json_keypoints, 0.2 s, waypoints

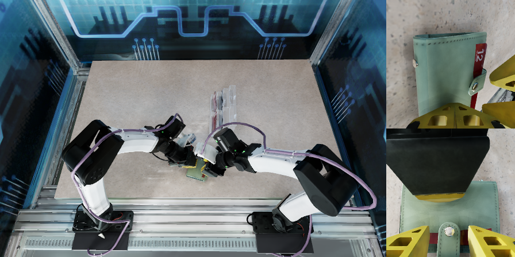R 201 -47 41, 16 58 -80, 96 -27 0, 32. L 204 -4 28, -17 -65 -74, -15 -73 67, 0. Camera -169 -12 933, 51 1 -86, 1 -100 -1
{"right": {"points": [181.2, -117.4, 136.9, 175.6, -40.5, 41.3, 226.2, -54.5, 41.5]}, "left": {"points": [224.6, 73.5, 117.4, 202.6, -11.4, 34.8, 205.6, 3.1, 21.5]}}

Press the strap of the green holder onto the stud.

{"right": {"points": [181.2, -117.4, 135.9, 181.3, -42.1, 40.3, 220.5, -52.9, 40.5]}, "left": {"points": [224.5, 73.5, 117.4, 202.5, -11.4, 34.8, 205.5, 3.2, 21.5]}}
